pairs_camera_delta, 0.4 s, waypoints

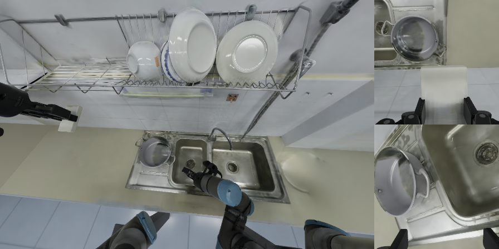R 8 296 644, -46 17 87, 72 65 25, 88. L -428 -23 387, 6 25 97, -100 -5 7, 47. Camera 941, -4 -52 -85

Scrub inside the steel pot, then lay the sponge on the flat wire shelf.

R: rotation rx=-0.1 ry=+0.2 rz=+0.1 grip=-1 | L: position x=-27 y=-96 z=-58 rotation rx=-2.7 ry=+1.1 rz=+1.8 grip=-21
